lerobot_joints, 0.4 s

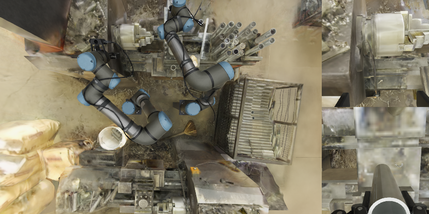R joints -63 -115 -76 -80 92 27, 647 -93 1130, 0 0 -100, 0 -100 0, 45. L joints -46 -54 -110 -85 72 41, 377 339 1341, 48 0 -88, -1 -100 0, 88. Camera 71 12 2145, -6 -1 -100, 1 -100 1
{"right_j1.pos": -62.9, "right_j2.pos": -115.0, "right_j3.pos": -76.0, "right_j4.pos": -80.1, "right_j5.pos": 91.5, "right_j6.pos": 26.9, "right_grip.pos": 51, "left_j1.pos": -46.1, "left_j2.pos": -54.3, "left_j3.pos": -109.7, "left_j4.pos": -85.4, "left_j5.pos": 71.9, "left_j6.pos": 40.9, "left_grip.pos": 100}

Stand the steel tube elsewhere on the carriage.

{"right_j1.pos": -72.6, "right_j2.pos": -105.2, "right_j3.pos": -83.9, "right_j4.pos": -82.1, "right_j5.pos": 91.3, "right_j6.pos": 17.0, "right_grip.pos": 5, "left_j1.pos": -46.1, "left_j2.pos": -54.3, "left_j3.pos": -109.7, "left_j4.pos": -85.4, "left_j5.pos": 71.9, "left_j6.pos": 40.9, "left_grip.pos": 100}
